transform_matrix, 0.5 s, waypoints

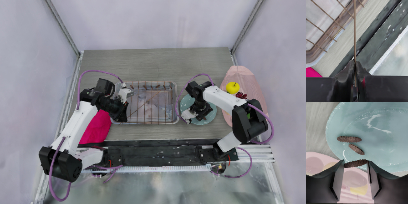R 236 -264 63, -6 -18 -98, 82 55 -15, 42. L 171 167 173, 6 -59 -80, -70 -60 38, 2. Camera -154 37 941, 47 -1 -88, -5 -100 -1
right matrix: -0.571 0.819 -0.061 0.236 0.814 0.554 -0.176 -0.264 -0.110 -0.150 -0.983 0.063; gripper: 0.042
left matrix: 0.707 -0.704 0.060 0.171 -0.544 -0.596 -0.590 0.167 0.452 0.385 -0.805 0.173; gripper: 0.002

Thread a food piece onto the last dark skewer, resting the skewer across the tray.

right matrix: -0.600 0.782 0.169 0.268 0.800 0.590 0.110 -0.207 -0.014 0.201 -0.979 0.109; gripper: 0.040
left gripper: 0.000
